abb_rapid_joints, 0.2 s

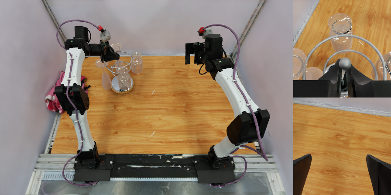R joints 11 90 90 -27 3 1, 463 -217 298, 87 14 -47, 15 -99 0, 93. L joints 3 124 131 -63 67 53, 487 186 279, 27 -91 -32, -96 -29 3, 6. Camera -177 13 968, 51 2 -86, 0 -100 -2
T_ROB_R: MoveAbsJ [11.5,90.4,89.9,-26.6,2.6,0.7], vmax, fine, tool0;
T_ROB_R: g_MoveTo 92.6;
T_ROB_L: MoveAbsJ [3.0,123.8,130.6,-63.5,66.9,53.3], vmax, fine, tool0;
T_ROB_L: g_MoveTo 5.6;

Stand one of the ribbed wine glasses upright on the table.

T_ROB_R: MoveAbsJ [10.8,90.1,90.3,-29.2,-0.8,0.8], vmax, fine, tool0;
T_ROB_L: MoveAbsJ [2.8,121.9,128.5,-61.8,68.8,52.8], vmax, fine, tool0;
T_ROB_L: g_MoveTo 0.0;
